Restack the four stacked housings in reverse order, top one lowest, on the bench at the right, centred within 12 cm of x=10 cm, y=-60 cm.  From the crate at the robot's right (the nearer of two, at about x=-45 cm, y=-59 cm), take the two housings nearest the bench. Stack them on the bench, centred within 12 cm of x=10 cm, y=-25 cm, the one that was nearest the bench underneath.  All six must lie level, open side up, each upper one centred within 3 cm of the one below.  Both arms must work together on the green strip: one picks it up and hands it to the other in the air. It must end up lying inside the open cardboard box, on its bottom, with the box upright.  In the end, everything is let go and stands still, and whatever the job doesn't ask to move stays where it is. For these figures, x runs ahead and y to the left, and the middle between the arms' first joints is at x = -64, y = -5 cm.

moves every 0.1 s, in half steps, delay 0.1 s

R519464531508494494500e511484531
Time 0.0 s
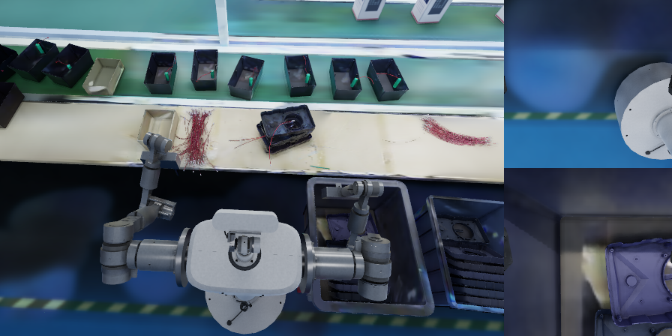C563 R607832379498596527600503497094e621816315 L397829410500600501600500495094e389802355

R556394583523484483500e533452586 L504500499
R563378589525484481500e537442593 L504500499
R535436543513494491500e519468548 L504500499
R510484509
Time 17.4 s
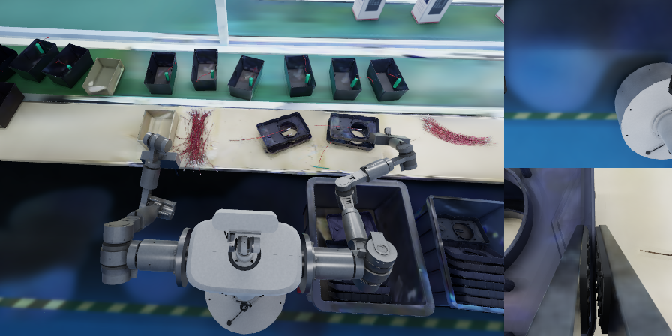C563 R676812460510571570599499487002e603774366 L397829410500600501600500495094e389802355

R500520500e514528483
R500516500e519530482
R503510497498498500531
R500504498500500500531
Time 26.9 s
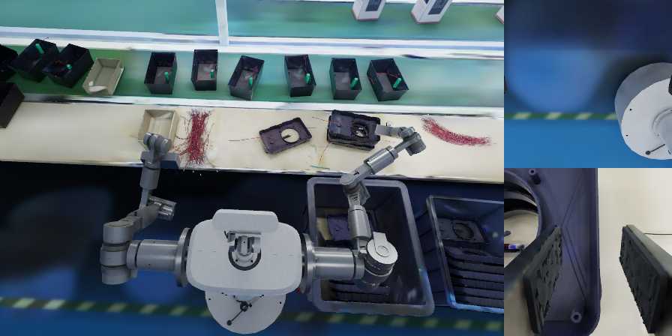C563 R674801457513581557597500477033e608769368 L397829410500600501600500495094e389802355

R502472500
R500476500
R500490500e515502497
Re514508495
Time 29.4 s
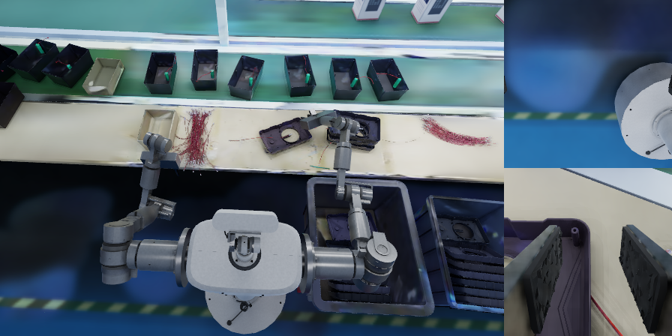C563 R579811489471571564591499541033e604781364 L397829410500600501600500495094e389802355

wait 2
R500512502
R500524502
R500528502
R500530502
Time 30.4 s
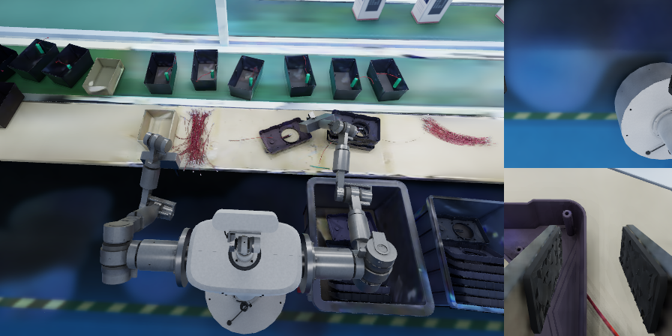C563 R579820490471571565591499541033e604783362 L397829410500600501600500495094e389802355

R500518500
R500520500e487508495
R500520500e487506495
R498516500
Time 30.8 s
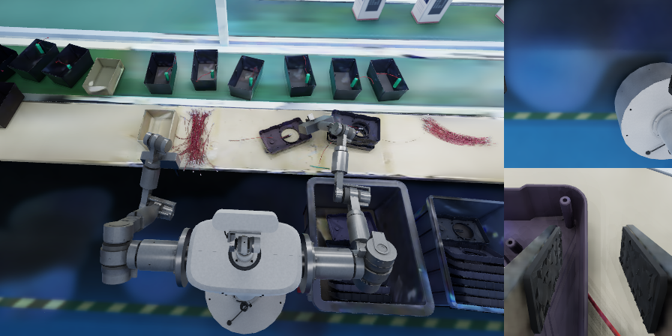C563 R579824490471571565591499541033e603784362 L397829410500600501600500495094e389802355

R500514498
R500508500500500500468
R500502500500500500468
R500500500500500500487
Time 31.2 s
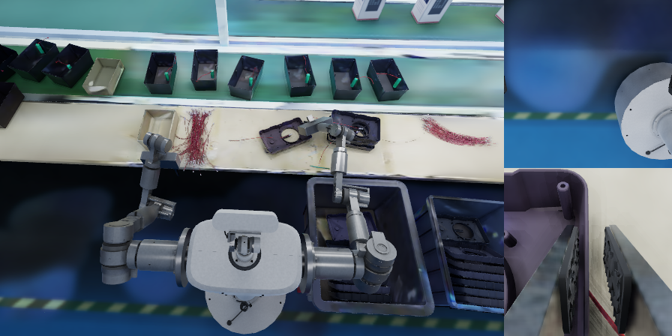C563 R579826490471571565591499541013e602785361 L397829410500600501600500495094e389802355

hold
hold
hold
R500488500
R502476500
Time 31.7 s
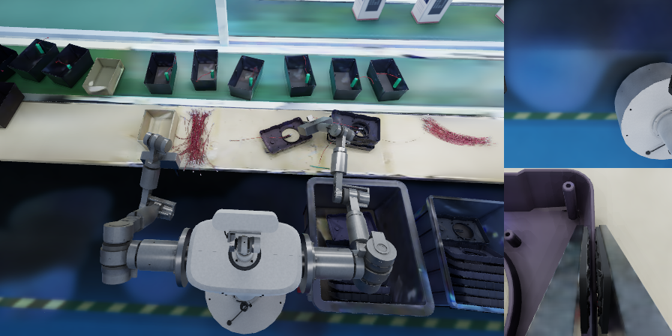C563 R579826490471571564591500541002e602785361 L397829410500600501600500495094e389802355

R502472500
R500470500
R500476500
R500488500
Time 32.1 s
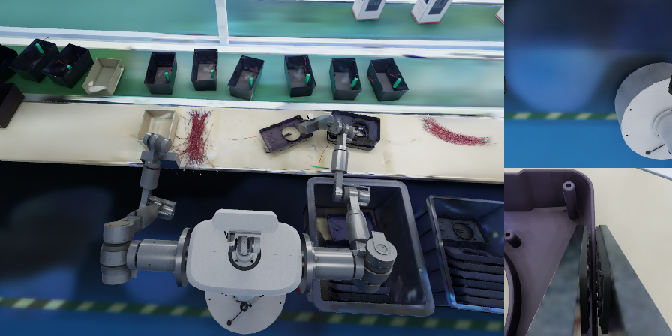C563 R579822489471571564591499542002e602784362 L397829410500600501600500495094e389802355

hold
hold
hold
R527446507502498500499e524478512
R577346506506488499499e568436533
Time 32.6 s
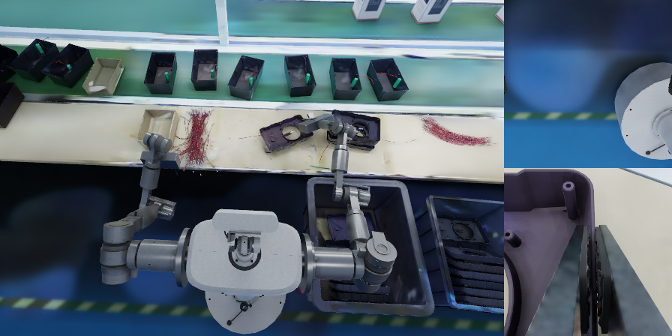C563 R579819489471571564591499542002e604782363 L397829410500600501600500495094e389802355

R590320503509486498499e578424535
R551400502507496498499e543458517
R510476500
hold
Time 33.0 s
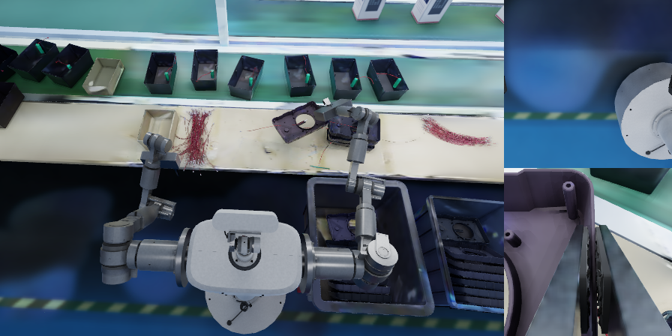C563 R592793490468569566588496547002e614772368 L397829410500600501600500495094e389802355

hold
hold
hold
R549500502500510502499e515498497
R675498499498534501499e550500487
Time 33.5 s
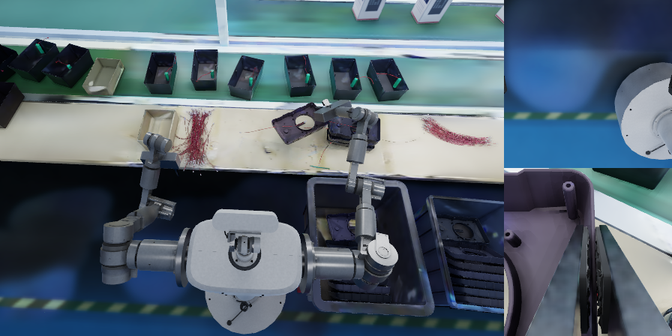C563 R593794490469569565589497546002e616772367 L397829410500600501600500495094e389802355

R809498480496560501499e587500474
R709498478498540501499e558500481
R729498455498546501499e561500476
R786498423497560503499e576498467
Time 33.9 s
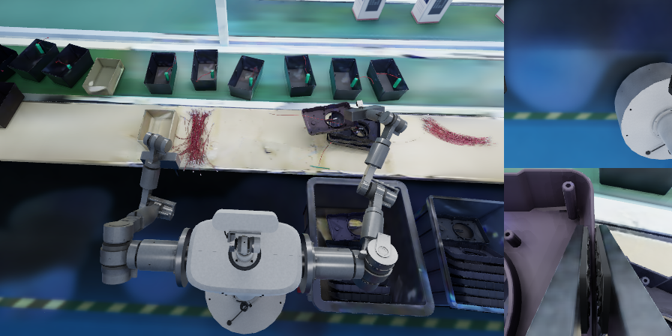C563 R640793487490570571599499515002e628772363 L397829410500600501600500495094e389802355

R736498425498546501499e567498469
R597498464500518502499e528496486
R516500494
hold
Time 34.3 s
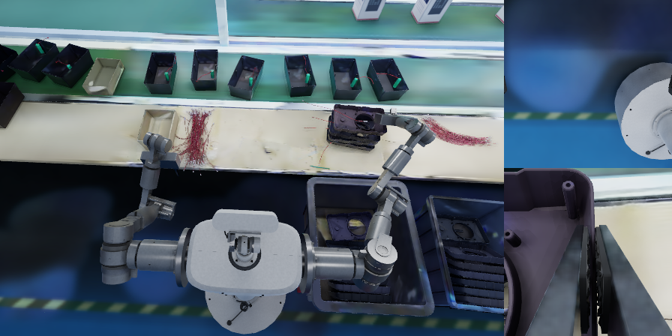C563 R678792476508570571599500489002e638772359 L397829410500600501600500495094e389802355

hold
hold
R500512500
R500524500
R500526500
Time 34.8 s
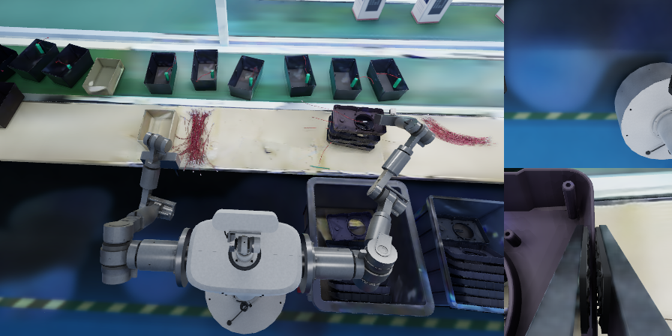C563 R677793476508570571599500489002e637773359 L397829410500600501600500495094e389802355

R500522500
R500516500
R500508500500500500531
R500502500500500500531
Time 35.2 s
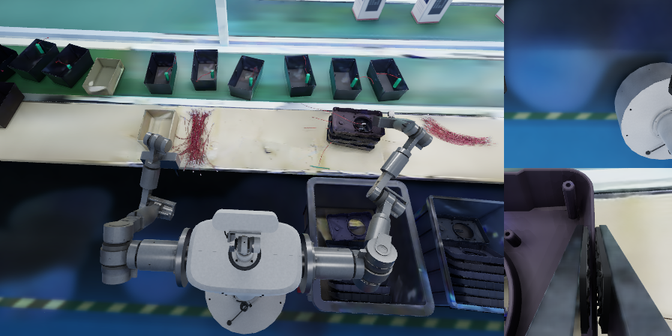C563 R678797476508570570599500489010e637774357 L397829410500600501600500495094e389802355

R500500500499500498515
hold
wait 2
R500488500
R500476500
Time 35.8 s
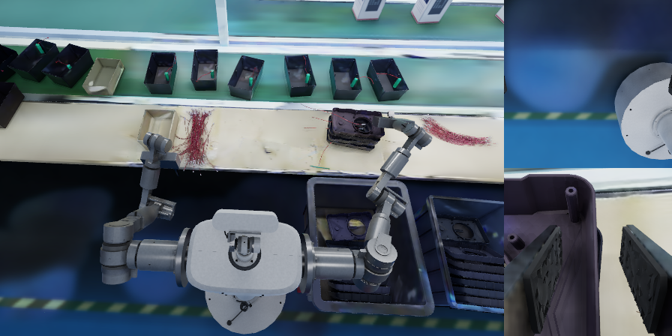C563 R677797476508571570599500489033e637774358 L397829410500600501600500495094e389802355

R500472500
R500470500
R500470500
R500472500
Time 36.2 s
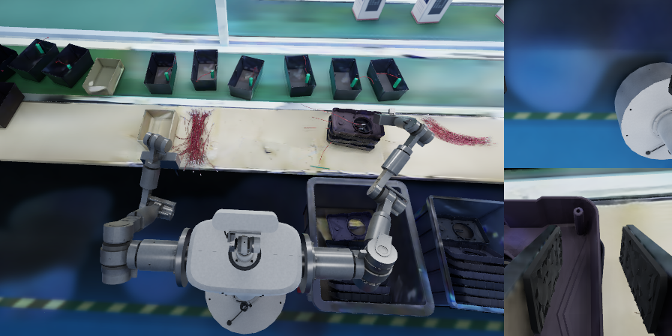C563 R677792476507571570599500490033e637772359 L397829410500600501600500495094e389802355

R500472500
R500476500
R502488500
hold
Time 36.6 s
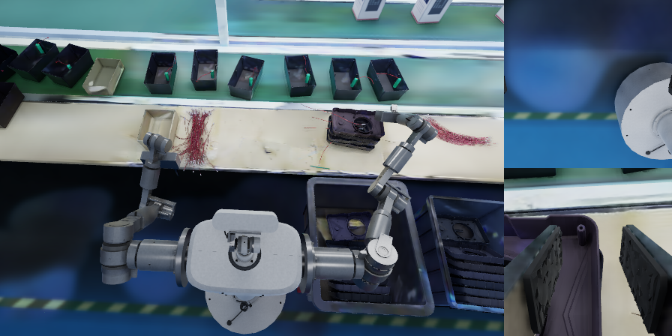C563 R676787476507571570599500490033e637769361 L397829410500600501600500495094e389802355

hold
hold
R488494497500494498500e500504498
R456484485498478489500e504512493
R415474467497456479500e508522485
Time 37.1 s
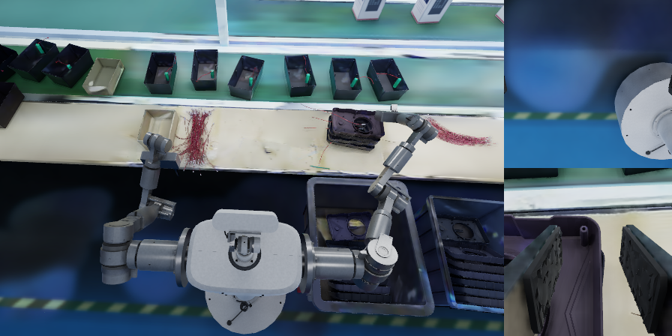C563 R674785475506571571600498494033e638770360 L397829410500600501600500495094e389802355

R372478449493436468500e511530478
R343494427491422461500e515534473
R331514406489414460500e515534471
R346530395488420464500e514530475
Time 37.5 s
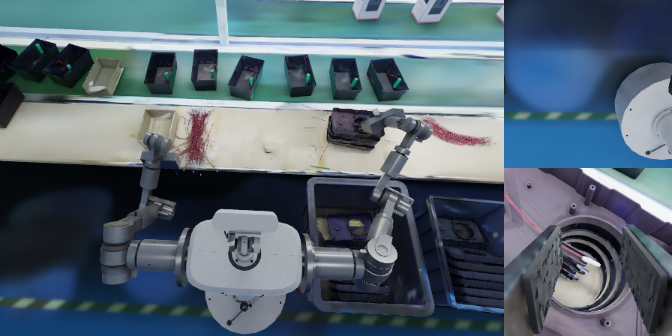C563 R646782463489575566586474544033e640775356 L397829410500600501600500495094e389802355

R381534403489434471500e511522478
R428528433491456479500e507512487
R474512473496484493500e503504495
R495502495
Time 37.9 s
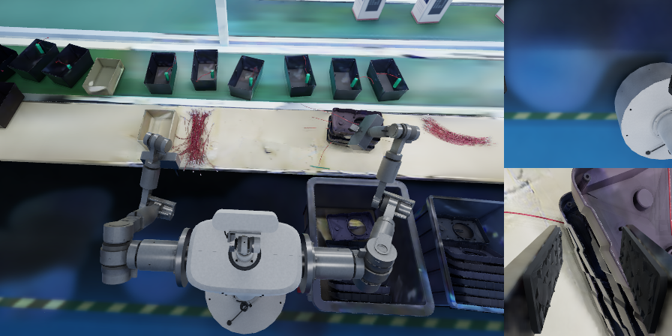C563 R624788446479582553555465576033e642780352 L397829410500600501600500495094e389802355

hold
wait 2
R467544476487484501500e490510500
R392626410457448506500e463528501
R346664354439424512500e442540502
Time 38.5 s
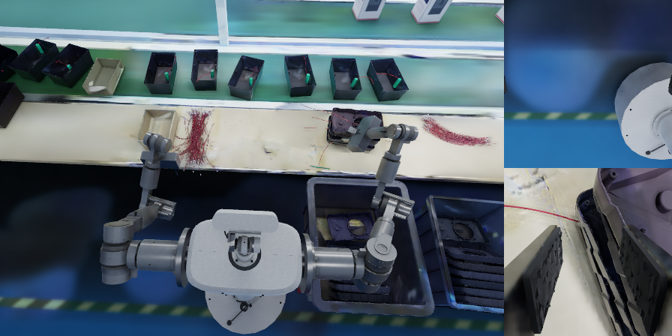C563 R618795440473586543546472584033e641781352 L397829410500600501600500495094e389802355

R377616371452438513500e452532501
R445546437478474507500e477514501
R489506487498496501500
R500500500
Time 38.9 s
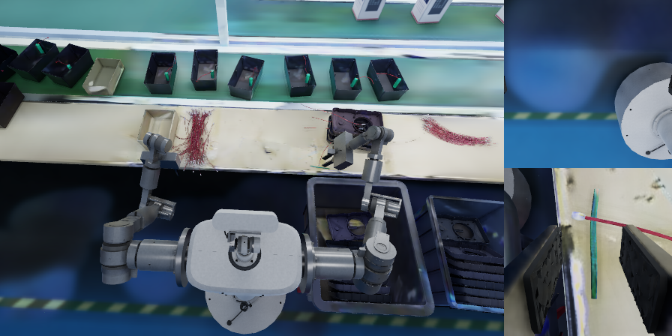C563 R598815420458591506515500599033e633787352 L397829410500600501600500495094e389802355

hold
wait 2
R506512501500500500494
R510522500500500500494
R511524498
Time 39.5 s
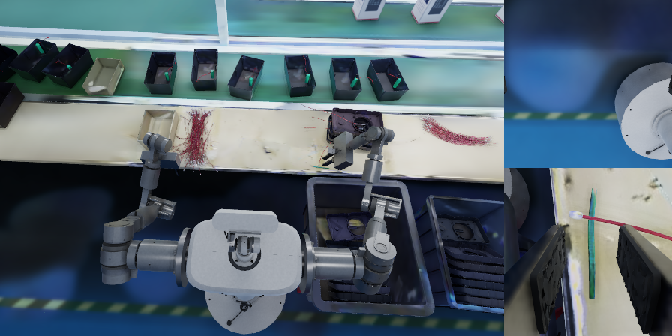C563 R598816420458591507515499599028e633787351 L397829410500600501600500495094e389802355

R508522500
R508520500
R508516500
R506514499
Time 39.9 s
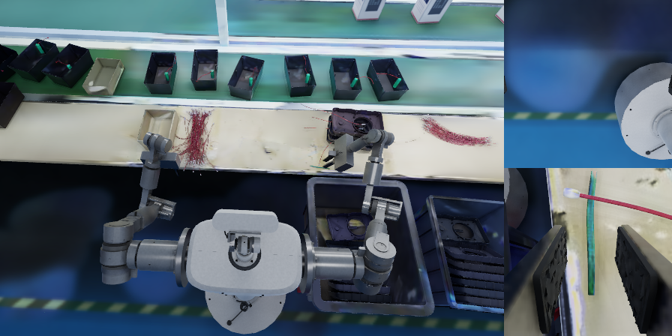C563 R600821420458591507515499599027e634789349 L397829410500600501600500495094e389802355

R506512499
R506512501
R506512501
R504512499500502500500e490508498
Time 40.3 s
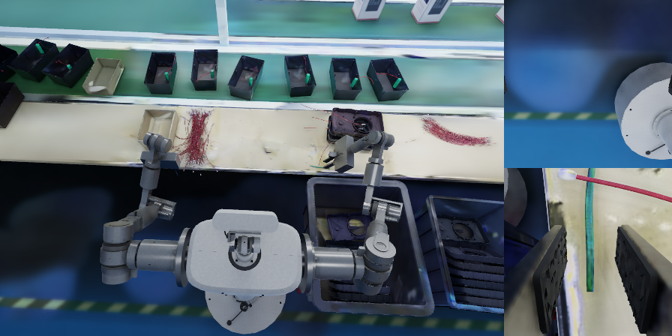C563 R601823420458591507515499599027e634790348 L397829410500600501600500495094e389802355

R504510499e490508498
R502510499
R504508501
R504508501
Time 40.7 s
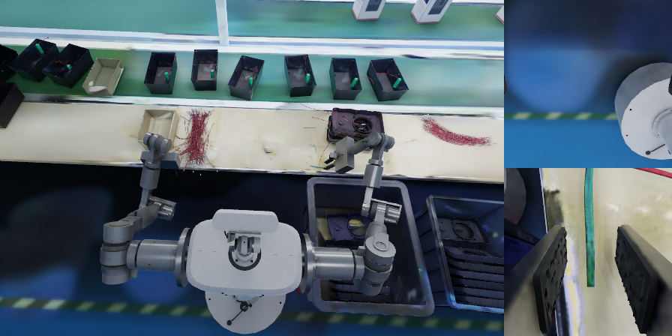C563 R603826420459591507516499599027e634791347 L397829410500600501600500495094e389802355

R502506500
R502506499
R502506500
R502506500
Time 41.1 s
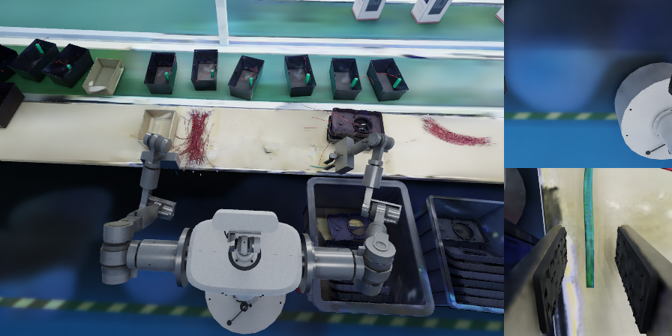C563 R603827420458591507516499599027e634791347 L397829410500600501600500495094e389802355

R502504500
R502504500
R502504500
R504506499
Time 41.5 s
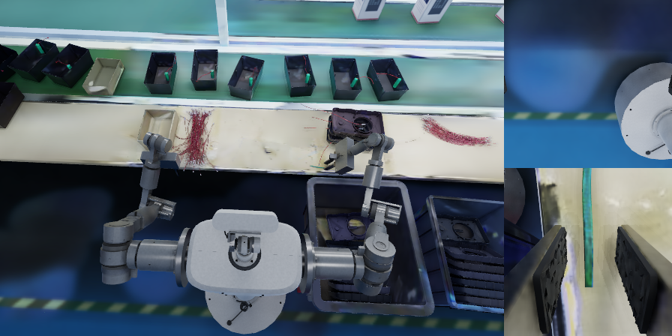C563 R603827420458591507516499599027e634792347 L397829410500600501600500495094e389802355

R504504499
R502504500
R502504500
R502504500
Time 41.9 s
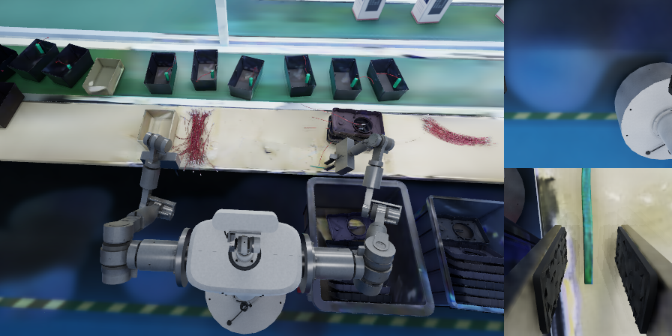C563 R604828420458591507516499599027e634792346 L397829410500600501600500495094e389802355

R502506500e490504500
Re489504502
hold
hold
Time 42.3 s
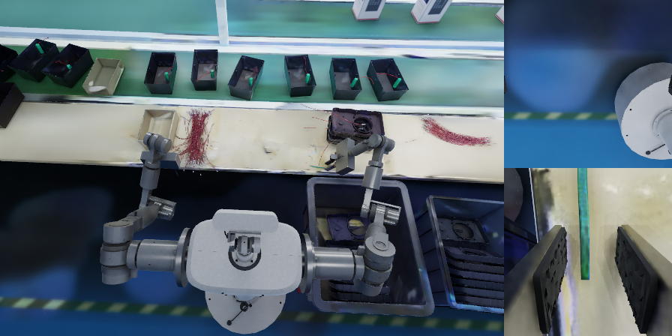C563 R605829421459591508517499599027e633792346 L397829410500600501600500495094e389802355

hold
R497506497500500500493
R495512495500500500493
R497512497
R500510500
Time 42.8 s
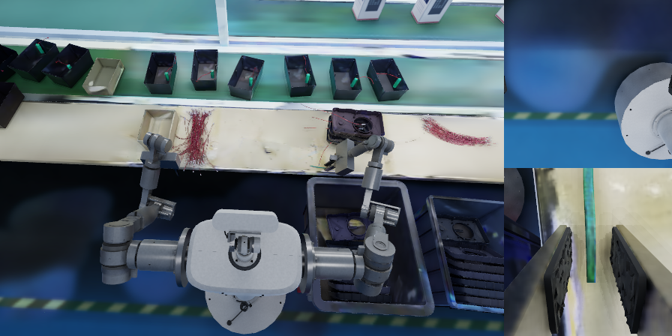C563 R604830420458591508516499599021e633793345 L397829410500600501600500495094e389802355

R500506500500500500479
R500502502500500500479
R502506499
R503498497
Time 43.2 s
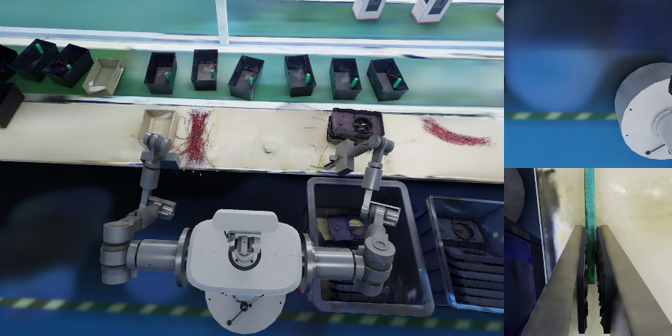C563 R604830420458590508516499599004e633793345 L397829410500600501600500495094e389802355

R505498497
R502486499
R500476500
R500474500
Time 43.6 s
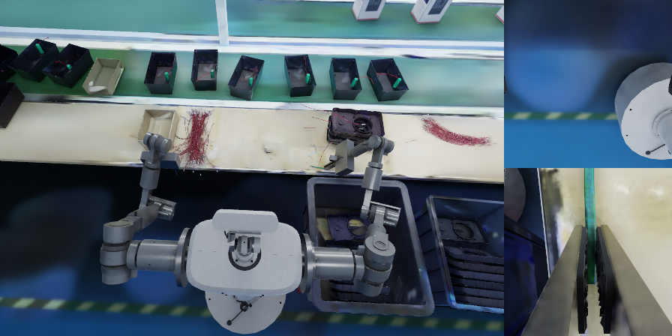C563 R604830419458591507516500599004e633793345 L397829410500600501600500495094e389802355

R500472500
R500472500
R500482500
R500496500
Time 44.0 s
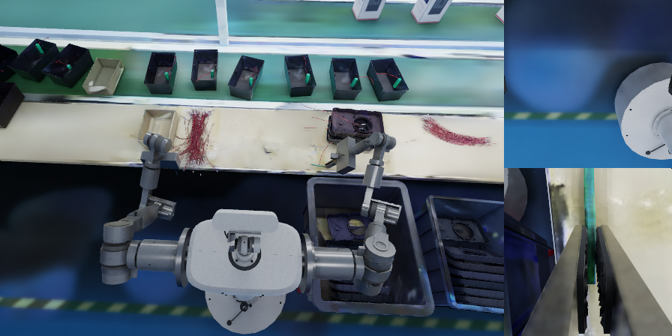C563 R604824419459591507516500599004e633791347 L397829410500600501600500495094e389802355

hold
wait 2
R477502511502500499497e486502505
R415508535508500494497e452506519
R336508559515496487497e410510532
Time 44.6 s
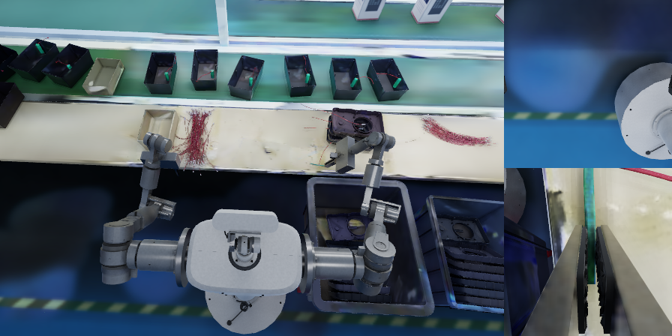C563 R600824421460591508517498599004e630791349 L397829410500600501600500495094e389802355

R261498568526492486497e373508539
R208476557535488490497e354504535
R190452532542484498497e350498525
R210436500540484506497e365494515
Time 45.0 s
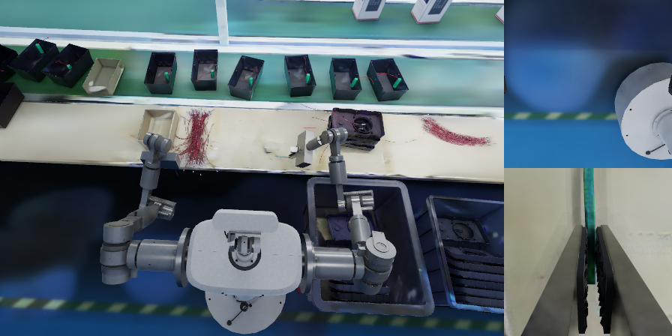C563 R549822433466590526511477597004e606792355 L397829410500600501600500495094e389802355

R256436478533484508497e389490506
R347456477521488505497e430490502
R441484488508496502497e473496502
R488496497
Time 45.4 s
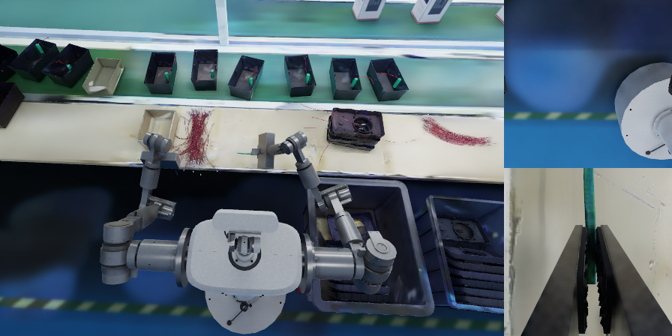C563 R506811430459582540504458591004e586791357 L397829410500600501600500495094e389802355

hold
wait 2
L517480508504508499500e504492509
L548442522515524499500e510478527
L554434525516528500500e513474530
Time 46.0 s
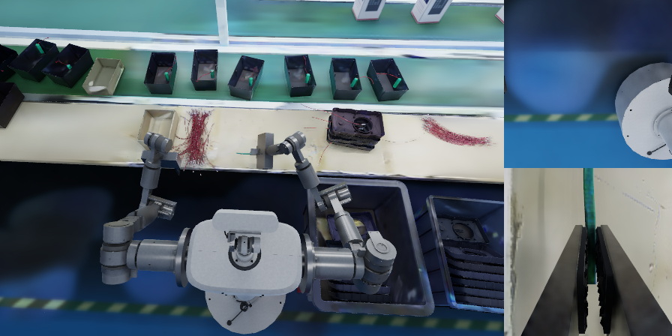C563 R505811430459582540504458591004e585791357 L400826412500600503600500491094e389801356

L528466513508514500500e506486516
L505492503
hold
hold
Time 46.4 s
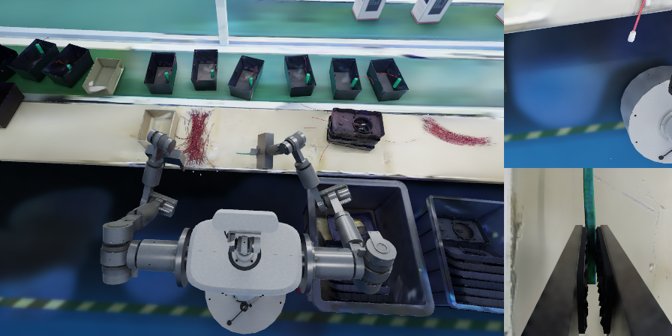C563 R505811430459582540504458591004e585791357 L405819414501600509598501481094e391798360

hold
L512498509502506499500e501498502
L543488533510524500500e503490511
L585476558520548501500e507480522
L626464574529568501500e511472529
L657458573534582502500e516466535
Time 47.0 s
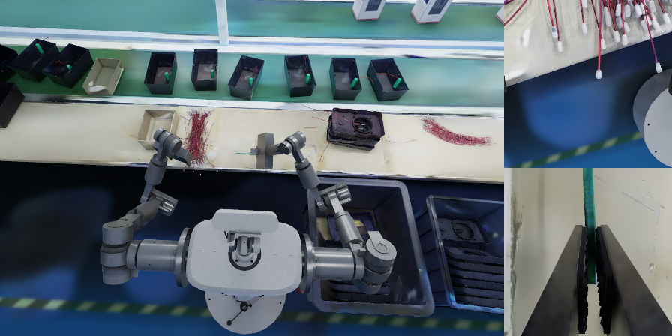C563 R505811430459582540504458591004e585791357 L418816423504598519590505457094e392795363

L681454558536590503500e518462537
L695456537536592505500e519456540
L693462512535590507500e520456538
L674472488531580508500e519460531
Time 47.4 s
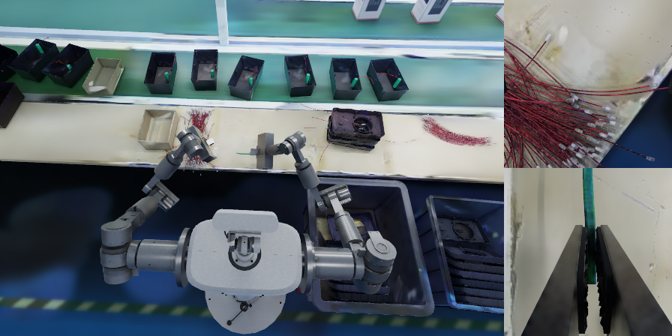C563 R505811430459582540504458591004e585791357 L457807433521591537543525413094e395787370

L650482476525570506500e518464527
L607490474519552505500e512474517
L564496483512530503500e508484510
L522500493504512501500e503494505
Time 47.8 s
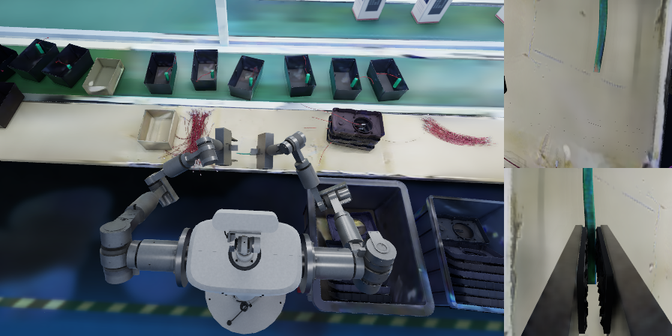C563 R505811430459582540504458591004e585791357 L486803429535585539499542409094e399780375

hold
hold
hold
hold
L506510501500500500460
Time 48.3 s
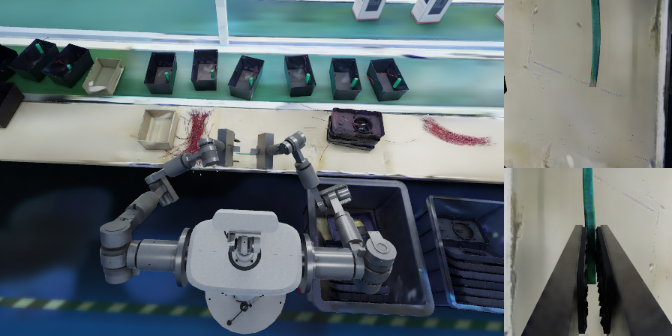C563 R505811430459582540504458591004e585791357 L487803429536585539496543410094e399780376

L509522504500500500460
L509526506500500500460
L509526504500500500471e526532477
Re482508489 L509526504500500500486e531536475
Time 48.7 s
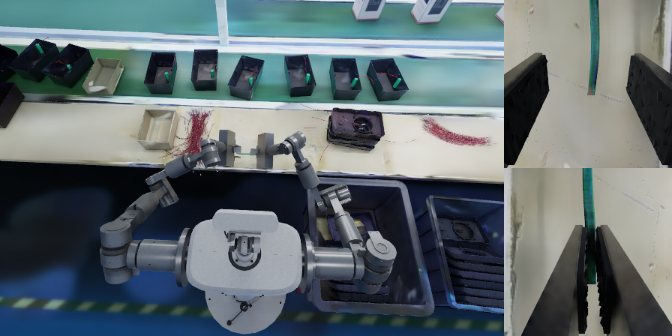C563 R505811430459582540504458591004e585791357 L489807430536585539496543410039e400782375

Re480508489 L508518502498498500495
L507514506500498500493
L506518508500500500494
L506518508
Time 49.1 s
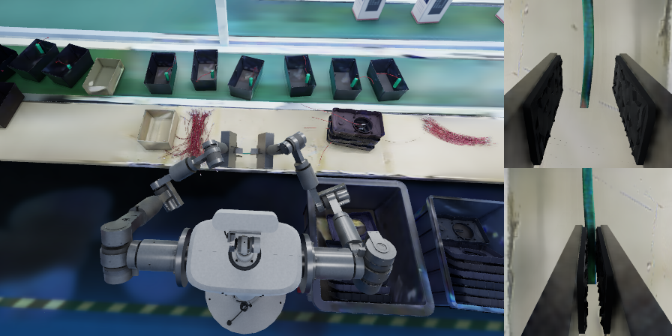C563 R506811431459582541504457590004e584792356 L490811431536585539497543410027e404786371

L507516506e518516486
L505514505e518518486
Re485506492 L504508501500500500473
Re485504492 L502502500500500500473
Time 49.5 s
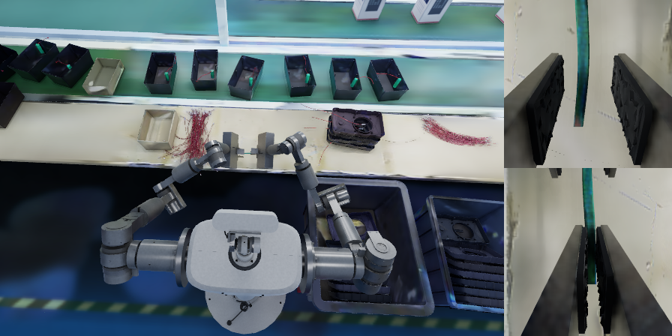C563 R506811431459582541504457590004e583792356 L492814432536585539496543410017e406788370

L500500500500500500492
hold
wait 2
R500500500500500500529
R500500500500500500529
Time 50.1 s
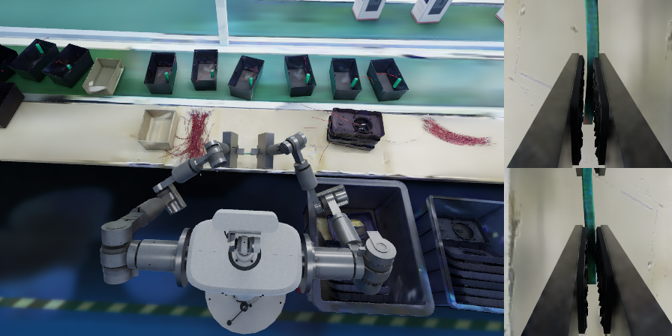C563 R506811431460582540504458590011e582793355 L492814433536585539497543410004e406788369

R500500500500498500514
hold
hold
hold
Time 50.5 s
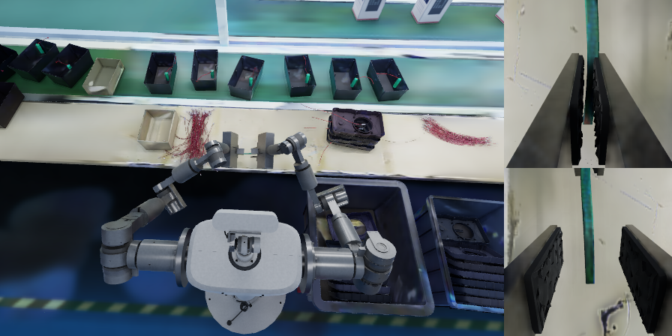C563 R506811431459582540504457590032e582793355 L492814432536585539497543410004e406788369

R502494499 L498498500
R505490495 L498496500
R505490495 L498496500
R505490495 L498496500
R505490495 L498496501
R503492497e489502495 L500496502
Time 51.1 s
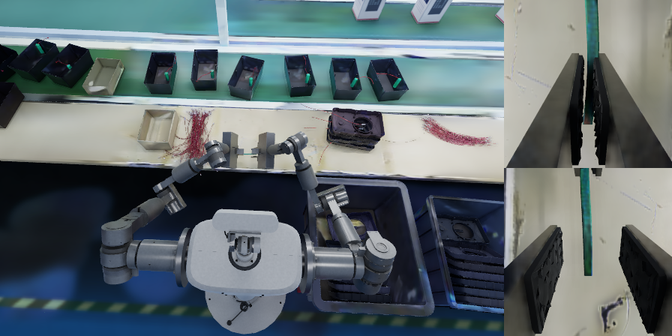C563 R507809429459582540504458590032e582792355 L492814432536585538496542410004e406788370

R503494497e487502495 L500496500
R503494497
R503494497 L498498500
R503494497 L498498500
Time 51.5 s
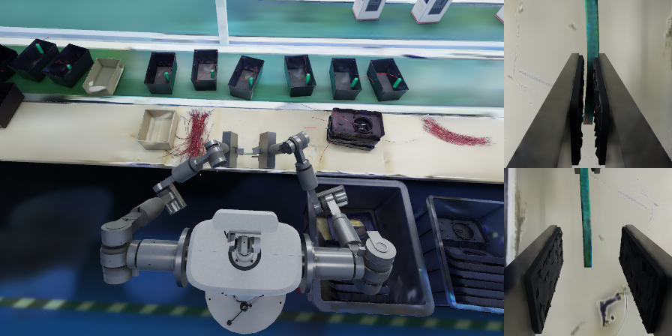C563 R508807429459582540504458591032e581792354 L491814432536585538496542410004e406788370

R502496499 L498496500
R502496499
R502496499 Le507504496
R502496499 L500498502e507504496
